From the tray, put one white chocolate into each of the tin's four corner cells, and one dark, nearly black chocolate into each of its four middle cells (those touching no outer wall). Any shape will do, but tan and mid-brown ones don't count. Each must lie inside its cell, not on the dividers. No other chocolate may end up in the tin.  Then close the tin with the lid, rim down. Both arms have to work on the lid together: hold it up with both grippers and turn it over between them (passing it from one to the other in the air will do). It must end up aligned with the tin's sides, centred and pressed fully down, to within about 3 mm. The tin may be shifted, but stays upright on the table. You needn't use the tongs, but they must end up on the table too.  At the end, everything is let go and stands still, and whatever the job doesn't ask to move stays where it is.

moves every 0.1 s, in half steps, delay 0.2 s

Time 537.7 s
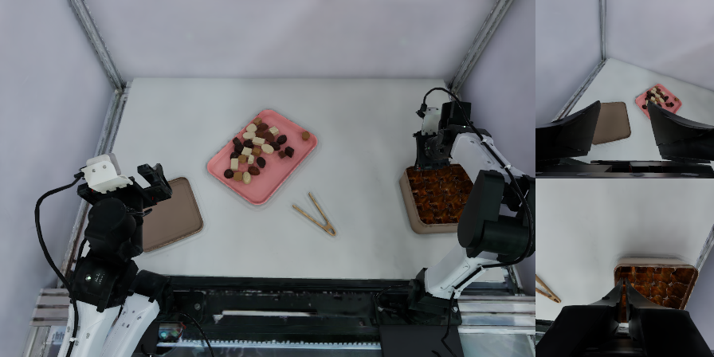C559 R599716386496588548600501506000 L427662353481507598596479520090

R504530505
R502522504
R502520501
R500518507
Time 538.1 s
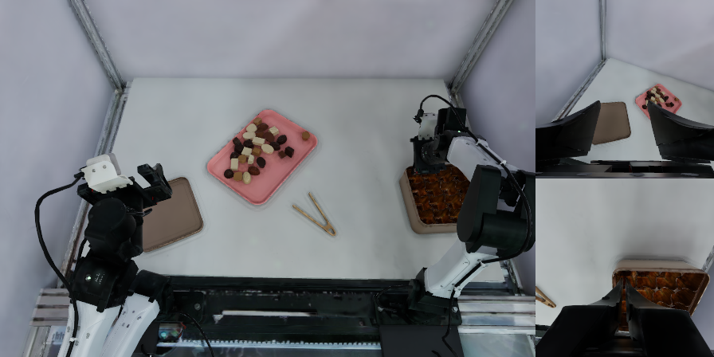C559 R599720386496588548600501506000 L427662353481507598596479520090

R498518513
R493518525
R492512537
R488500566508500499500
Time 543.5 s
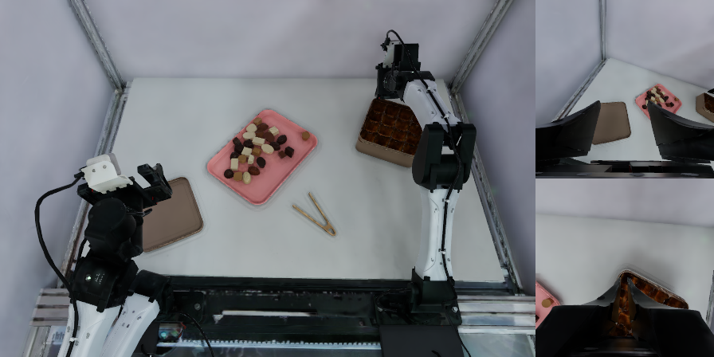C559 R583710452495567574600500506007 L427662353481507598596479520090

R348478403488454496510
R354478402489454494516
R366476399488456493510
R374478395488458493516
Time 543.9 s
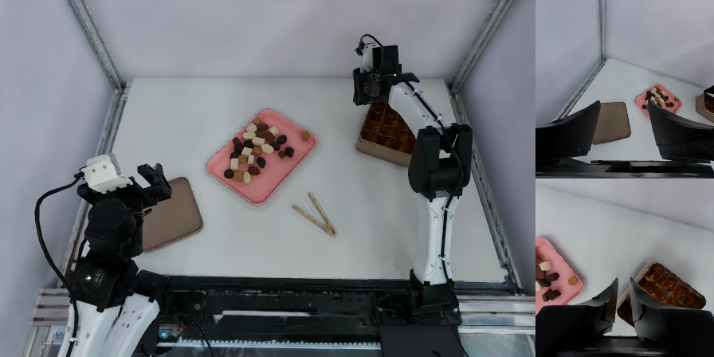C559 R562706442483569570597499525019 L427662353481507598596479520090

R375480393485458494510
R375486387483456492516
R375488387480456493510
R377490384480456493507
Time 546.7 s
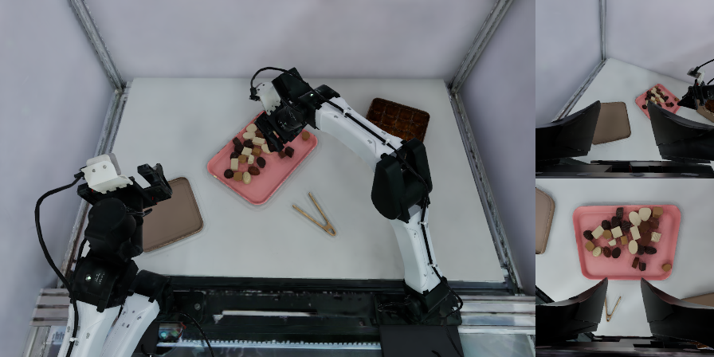C559 R502704402456582535564501577059 L427662353481507598596479520090

R536540542492500491485
R557572561485500484489
R576602562478500476500
R562606534477498475482
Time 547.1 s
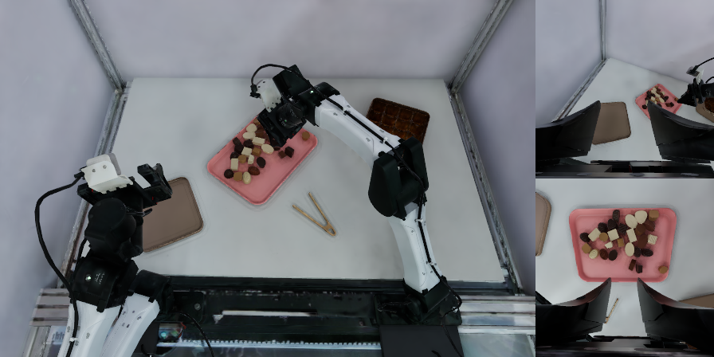C559 R503705407457583536564500577045 L427662353481507598596479520090

R539598505477496477482
R517558480483494482486
R503522480491496488500
R496498485498496493500
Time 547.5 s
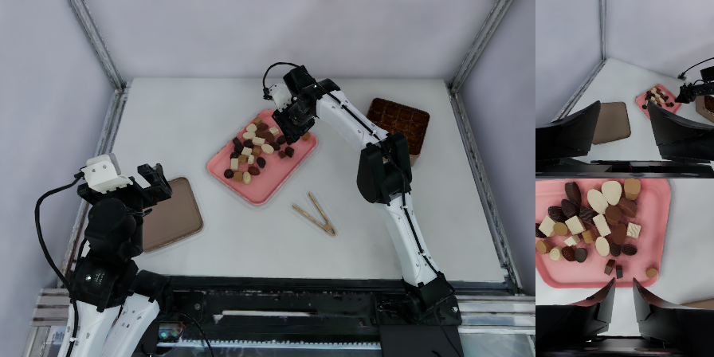C559 R513722416466590528566502575028 L427662353481507598596479520090

R496494489
R497496488
R497496488
R497498488
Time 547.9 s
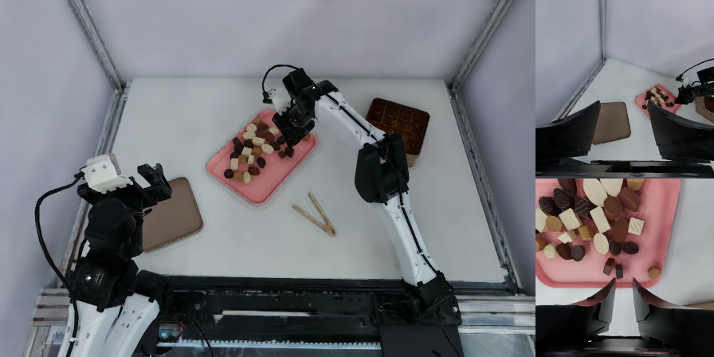C559 R514723415467591526565502576027 L427662353481507598596479520090

R498496493
R501496498
R504496501
R503496502
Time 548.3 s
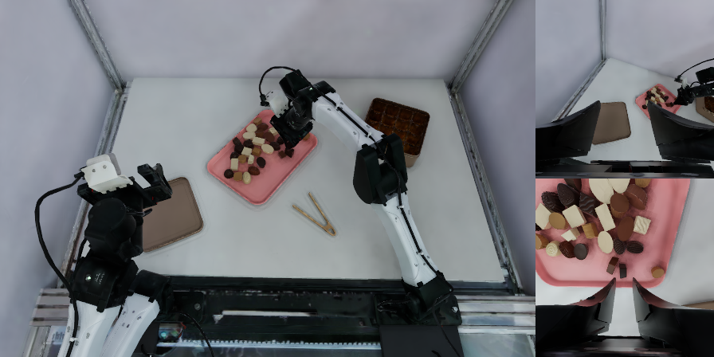C559 R513723413468591525564502577027 L427662353481507598596479520090

R503498502
R503498502
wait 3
R496502499499500502509
R493506500498500503509
R493514500
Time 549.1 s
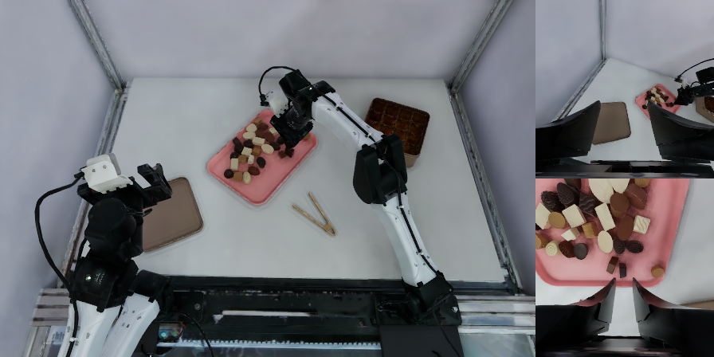C559 R513723413468592525564501577028 L427662353481507598596479520090

R493522502499500504493
R493534502499500504493
R494548501498500503494
R492542501
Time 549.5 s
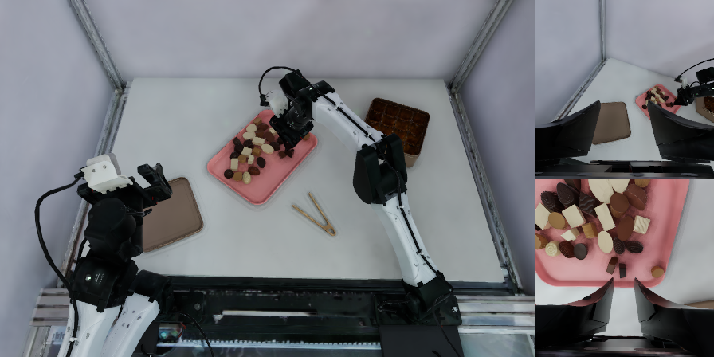C559 R513724413468592525564501577032 L427662353481507598596479520090

R489534504
R489526504
R490522503
R492516504
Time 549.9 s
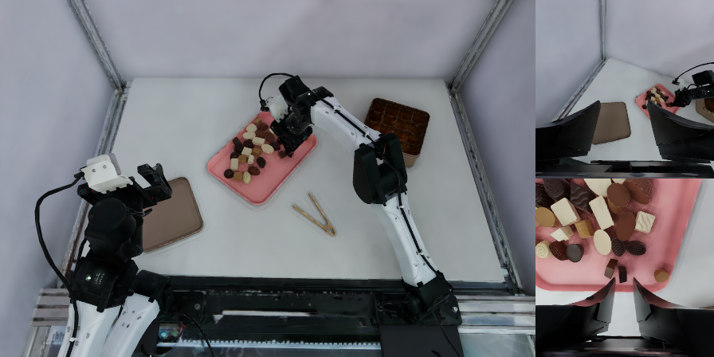C559 R513729413469592524564502577029 L427662353481507598596479520090

R492512504
R493514502
R493514500
R493514500
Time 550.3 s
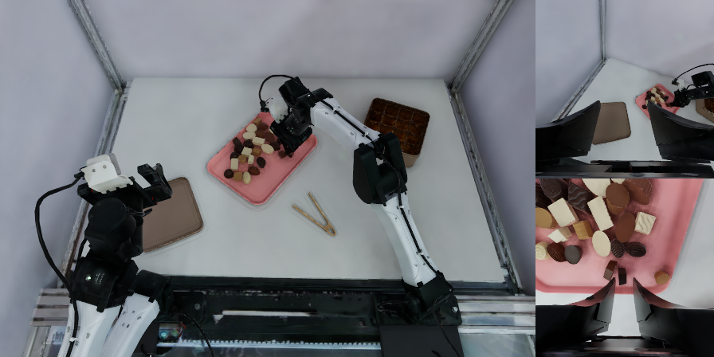C559 R513729413468592525564501577029 L427662353481507598596479520090

R495514496
R497510498
R500510497
R500508497
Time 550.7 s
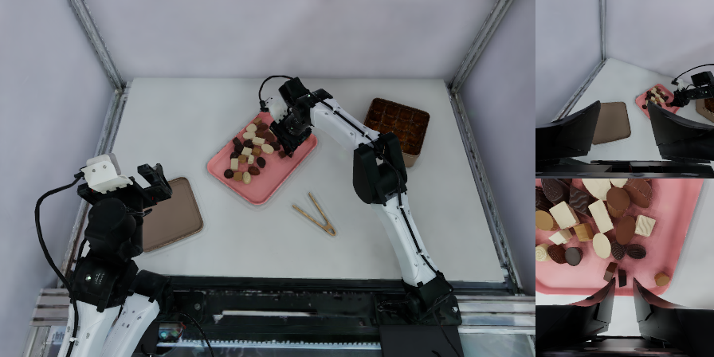C559 R512730413467591525564502577029 L427662353481507598596479520090

R500508497
R500508497
R501504498
hold
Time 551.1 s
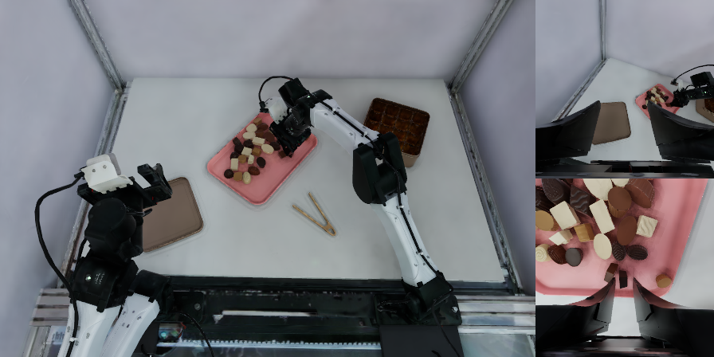C559 R512731413467591524563503577029 L427662353481507598596479520090

hold
hold
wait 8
R500496500500500500471
R500498500500500500471
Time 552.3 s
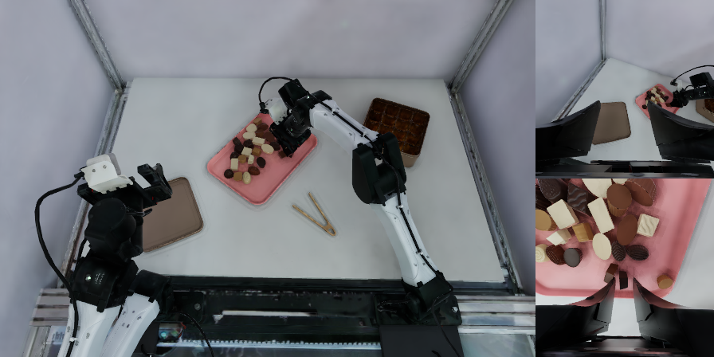C559 R512731413467591524564503577029 L427662353481507598596479520090

R500496500500500500481
R501498498500500500486
R501498498500500500486
R503498500500500500486
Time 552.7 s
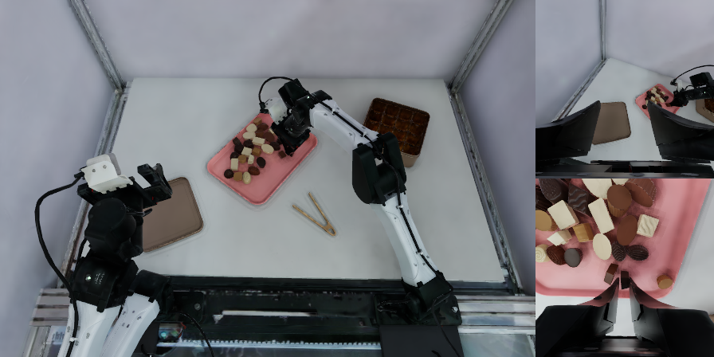C559 R512731413467591524564503577015 L427662353481507598596479520090

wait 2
R501470498
R501442498
R500414500
R499394502
R516404495502500501490
R538426483497498498490
R580448480494498498490
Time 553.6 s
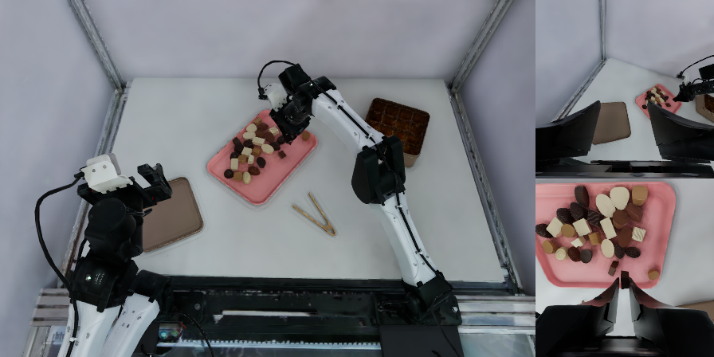C559 R510716416464589529564501577014 L427662353481507598596479520090

R612428492502496501490
R648422507508492506490
R665416524518490509490
R667432531520486510490
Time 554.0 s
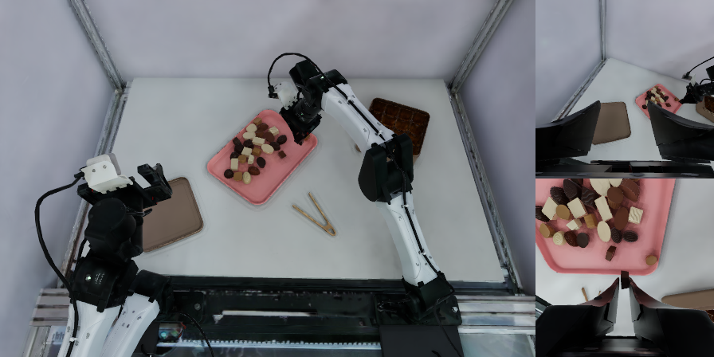C559 R521714412467592522564505576014 L427662353481507598596479520090

R665456527517482508490
R657470524514478505490
R655476517512476504490
R656474510509476504490
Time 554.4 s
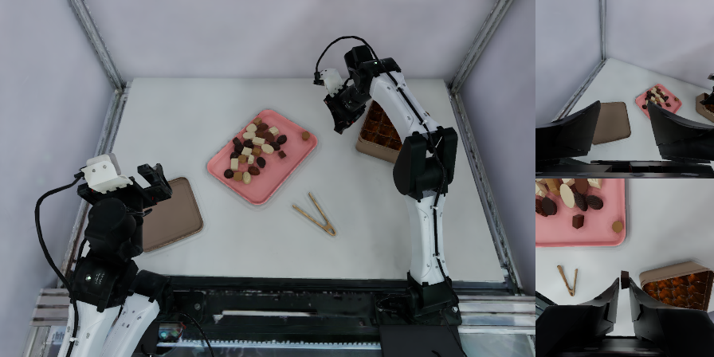C559 R550707416465590526565504576014 L427662353481507598596479520090

R658474504506476505490
R644490506506476505490
R632520502504476505490
R594550491496478505490
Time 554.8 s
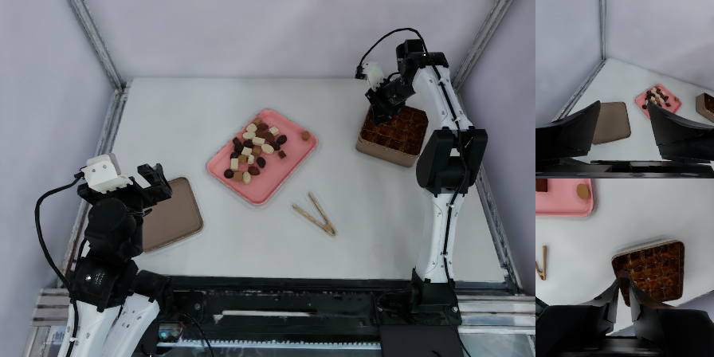C559 R577704420463588529562500579014 L427662353481507598596479520090

R563554490495480506490
R525532494498484506490
R501508498501486506490
R489494502504488505490
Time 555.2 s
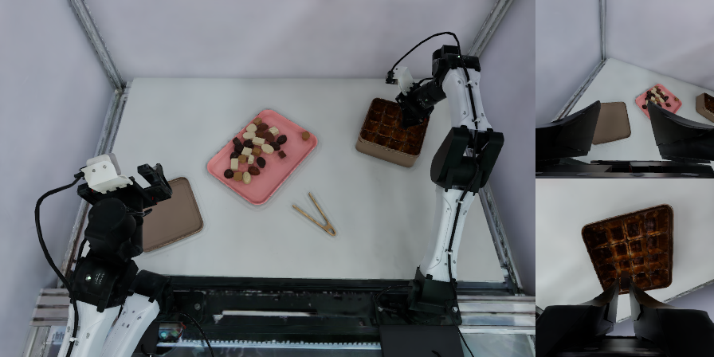C559 R596711420461588526559501581014 L427662353481507598596479520090

R487492500504490505490
R487498498501492506490
R488500496499494504490
R490500497499496504490
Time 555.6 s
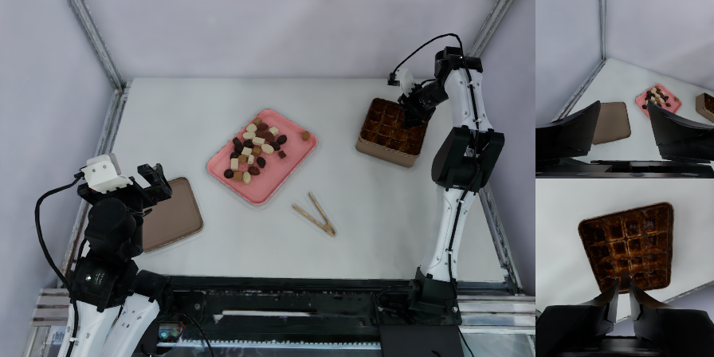C559 R596711421460588526556500583014 L427662353481507598596479520090

R492500497
R496500499
hold
hold
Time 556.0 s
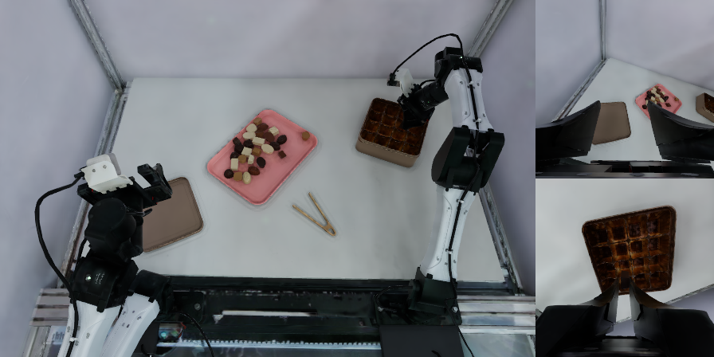C559 R595711420458587525554502584014 L427662353481507598596479520090

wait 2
R493508502500500503490
R489516502502498507490
R489532502501498508490
R490544503502500507490
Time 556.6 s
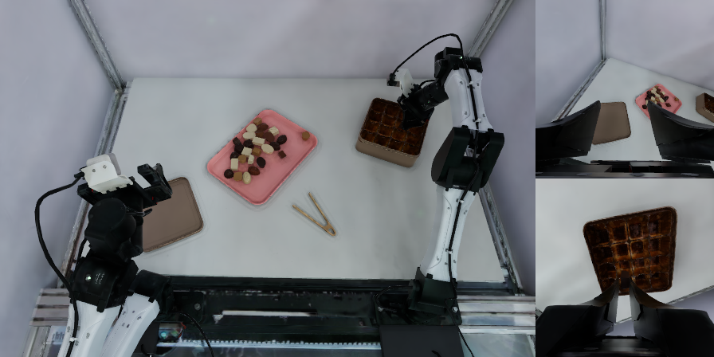C559 R595711420457587525554502584014 L427662353481507598596479520090

R497540508
R499536512507500500490
R502524514511500498490
R504522515511500498490
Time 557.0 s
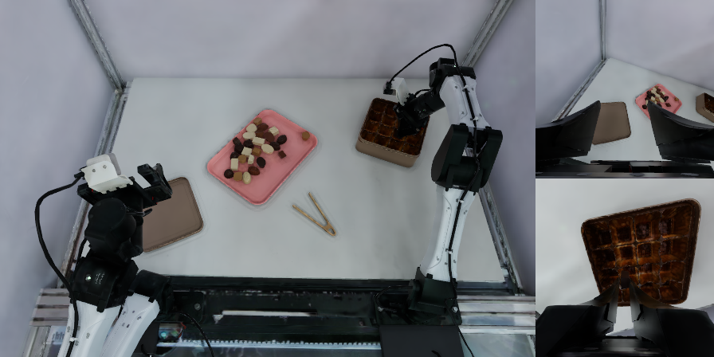C559 R593720418454586521553508584014 L427662353481507598596479520090

R502520511508500499490
R503510512511500498490
R503502512511500498490
R501498508508500499490
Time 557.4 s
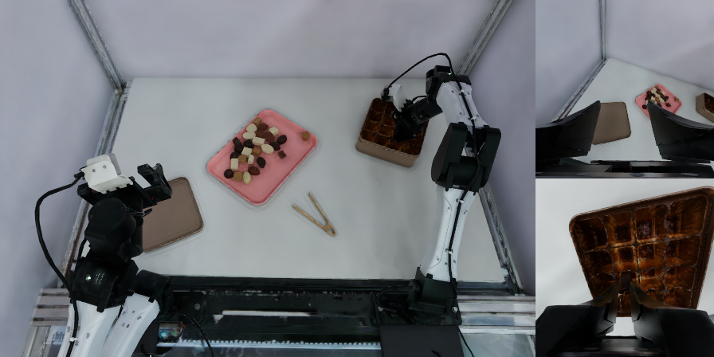C559 R593725419454586522553507584014 L427662353481507598596479520090

R501488508508500499514
R503484510508500499506
R502484507508500499505
R501484506506500499500
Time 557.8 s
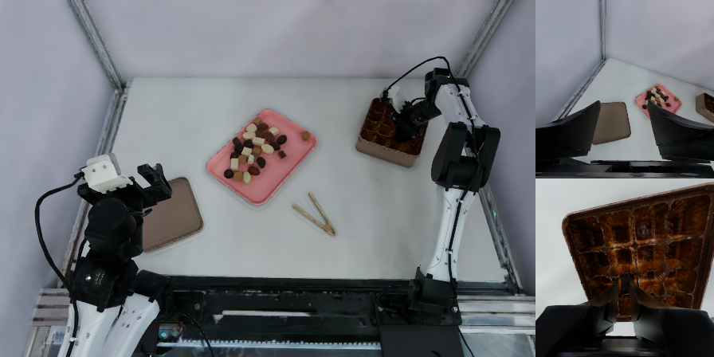C559 R593727419454586523553506584019 L427662353481507598596479520090

R502484504
R502482504
R502482504
R501458506510500497500
